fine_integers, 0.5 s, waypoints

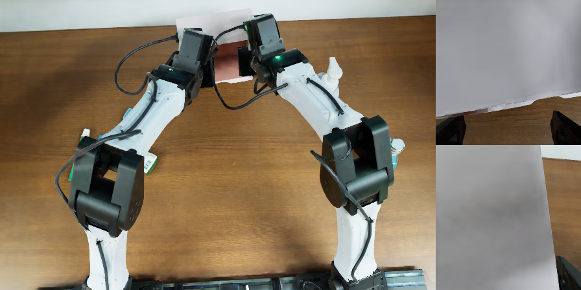R 559 -93 124, 66 4 -75, 11 -99 4, 61. L 528 61 127, 66 -5 -75, -2 -100 4, 61. Camera 22 29 899, 36 -2 -93, -5 -100 0
55857,-9290,12361,-29292,-1765,-11164,6100,52834,6096,12723,28959,-96,10922,6130

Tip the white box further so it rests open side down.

56353,-8424,12549,-29232,-1711,-10302,4346,53853,9149,12420,29816,1327,10410,4313
